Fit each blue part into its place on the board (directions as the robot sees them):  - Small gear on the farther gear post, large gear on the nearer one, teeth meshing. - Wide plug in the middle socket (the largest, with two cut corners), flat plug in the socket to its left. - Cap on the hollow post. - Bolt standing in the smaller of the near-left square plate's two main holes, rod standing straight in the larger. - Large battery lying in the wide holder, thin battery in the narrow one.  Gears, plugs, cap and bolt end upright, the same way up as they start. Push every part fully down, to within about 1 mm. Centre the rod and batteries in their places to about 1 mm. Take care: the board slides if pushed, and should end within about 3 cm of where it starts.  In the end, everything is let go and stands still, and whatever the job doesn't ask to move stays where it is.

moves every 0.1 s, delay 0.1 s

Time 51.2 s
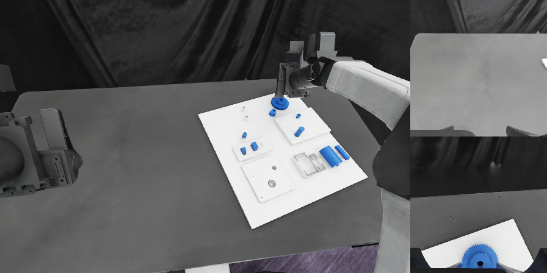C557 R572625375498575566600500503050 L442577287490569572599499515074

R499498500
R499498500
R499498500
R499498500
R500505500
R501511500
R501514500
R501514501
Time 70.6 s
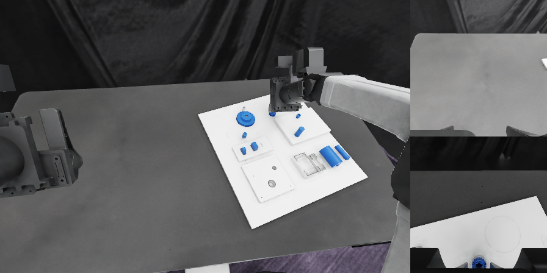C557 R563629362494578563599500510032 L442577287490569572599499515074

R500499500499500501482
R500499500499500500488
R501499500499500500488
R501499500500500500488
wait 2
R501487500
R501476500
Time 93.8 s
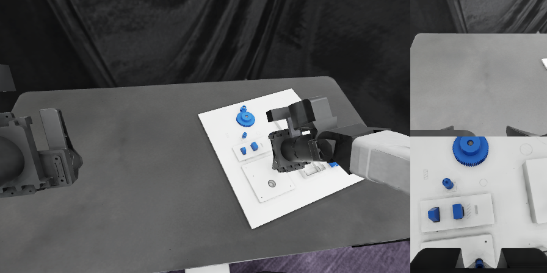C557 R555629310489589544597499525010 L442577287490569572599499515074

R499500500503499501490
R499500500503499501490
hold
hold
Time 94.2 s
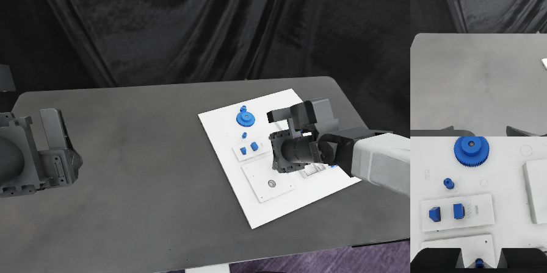C557 R555629310489588545597499526010 L442577287490569572599499515074

hold
hold
hold
R499500500500500500517
R499500500500500500517
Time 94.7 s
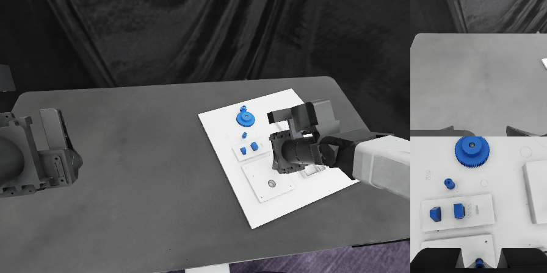C557 R555629310488588546597499526010 L442577287490569572599499515074

R499500500500500500516
R500498503
R501496504
R501497505
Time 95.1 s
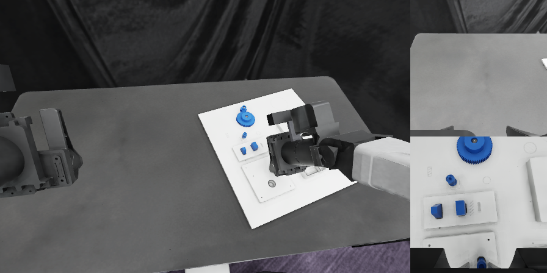C557 R554630309487588545596501527026 L442577287490569572599499515074

R502496505
R502497505
R501485504
R500474504
R501466503
R503464499
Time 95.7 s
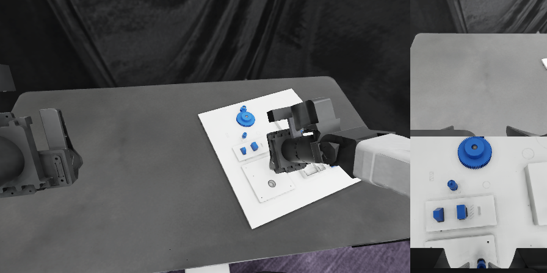C557 R554627311487588546596501527026 L442577287490569572599499515074

R504464494
R505465492498501498500
R514468501496504498505
R522470510494506498505
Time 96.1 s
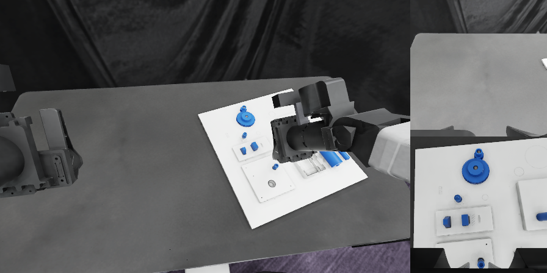C557 R553617313486586548596501527027 L442577287490569572599499515074

R536481527492511498505
R548497538488514497500
R552511539484515497500
R550514536483514498500
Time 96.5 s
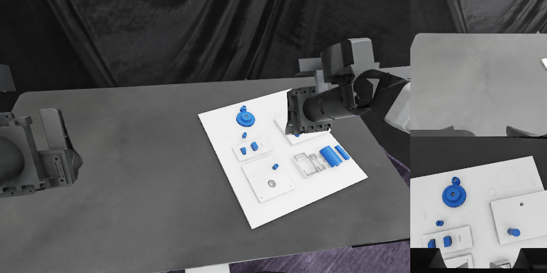C557 R561608325491586551599501516031 L442577287490569572599499515074

R539515526485511499500
R530516517487508499500
R517521501489505499500
R508525491490502499500
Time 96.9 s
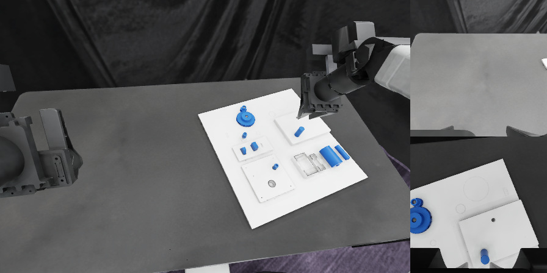C557 R576612341499590543600501502031 L442577287490569572599499515074

R504523486492501500500
R504521487494501500500
R504518489494501500500
R504513494496501500500
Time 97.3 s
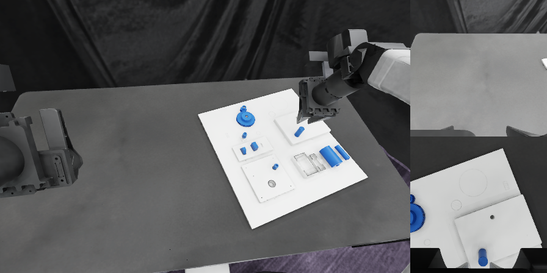C557 R576616339499593538600501501031 L442577287490569572599499515074

R504508497
R504508497
R504508498
R504508497
R504508497
R503506498
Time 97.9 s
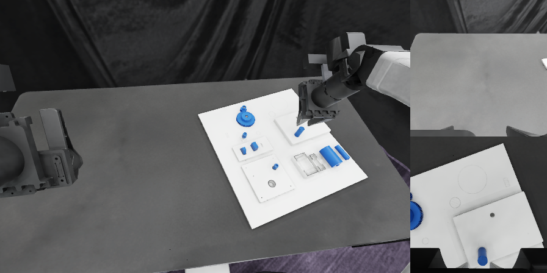C557 R577618339499593537600501501031 L442577287490569572599499515074

R501505498
R500503498
R499502498
hold
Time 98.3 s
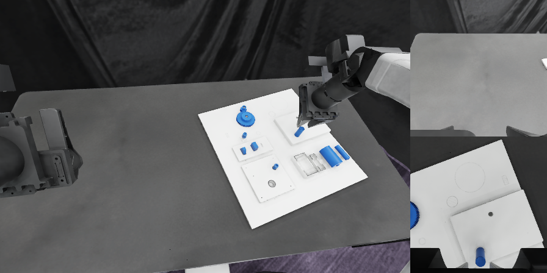C557 R577619338499593536600501500031 L442577287490569572599499515074

hold
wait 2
R500504501
R501509501501501499500
R502514501
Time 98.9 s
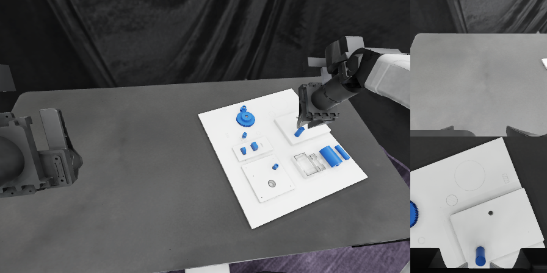C557 R577620338499594535600501500031 L442577287490569572599499515074

R502515503
R502511506
R503508508503501499500
R503504507503501499500
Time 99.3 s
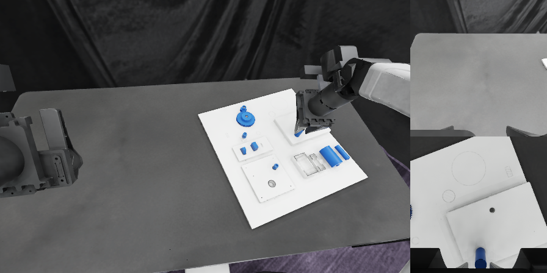C557 R577624336499594534600501500031 L442577287490569572599499515074

R503502505
R503501505
R502500504
R503500504
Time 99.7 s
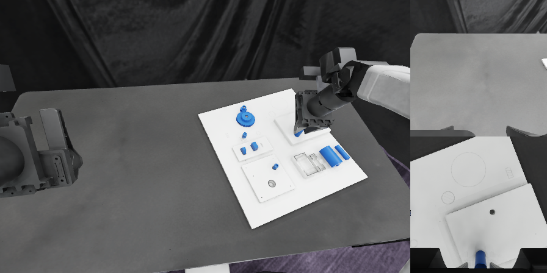C557 R577625337499594535600501500031 L442577287490569572599499515074

R503500504
R502500503
R502500502
R502500501
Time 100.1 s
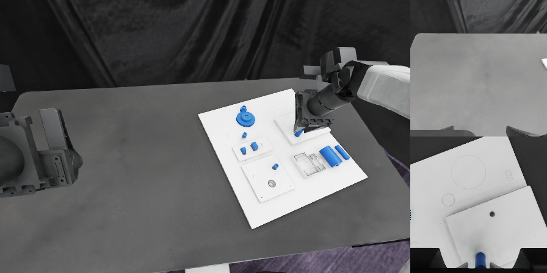C557 R578625338499593536600501500031 L442577287490569572599499515074

R502500500
hold
hold
hold
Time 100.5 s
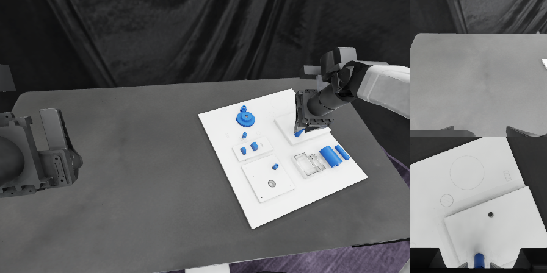C557 R578625338500593536600500500031 L442577287490569572599499515074

R500500500500500500469
R500500500500500500469
R500500500500500500481
R500500500500500500487
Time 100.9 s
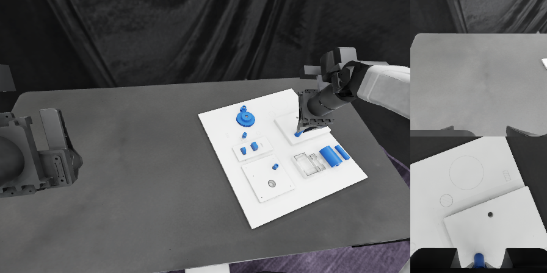C557 R578625338500593536600500500014 L442577287490569572599499515074

R500500500500500500487
R500500500500500500487
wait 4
R500489500
R500479500
R500474500
R500471500
R500466499
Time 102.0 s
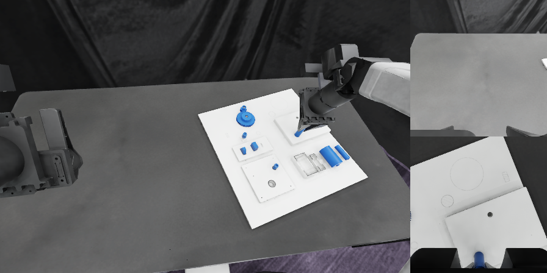C557 R578623338500593536600500500014 L442577287490569572599499515074

R500462499
R492461486500497498490
R483466470498494497490
R470474448497489495490
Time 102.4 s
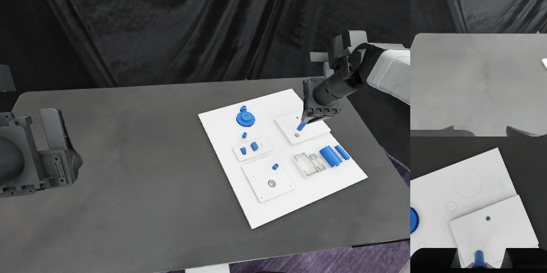C557 R578617340501593538600499499014 L442577287490569572599499515074

R458477434497485494490
R450481429498482493490
R451483434500481492490
R456486437501482492490
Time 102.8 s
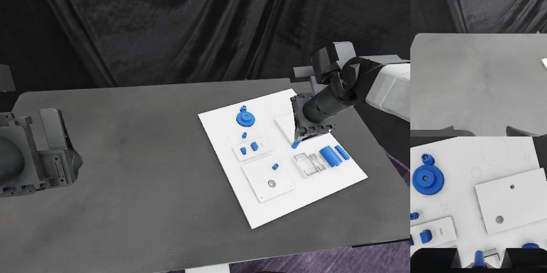C557 R566614320502595532599494513014 L442577287490569572599499515074

R459488439502483492490
R467497451503487494490
R475506462503491496490
R487512481504496498490
